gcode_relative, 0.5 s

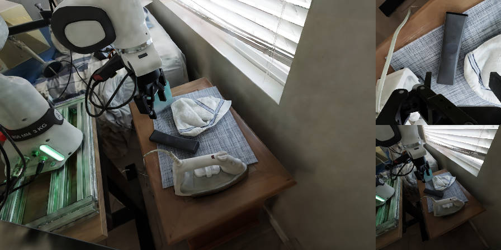R 327 -56 192, 2 -2 -100, 63 78 0, 76. Camera 295 -503 582, 17 65 -75, 91 -38 -13

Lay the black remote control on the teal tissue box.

G91 G1 X-0.7 Y1.2 Z-36.0 A0.4 B0.6 C-3.5 S76.3
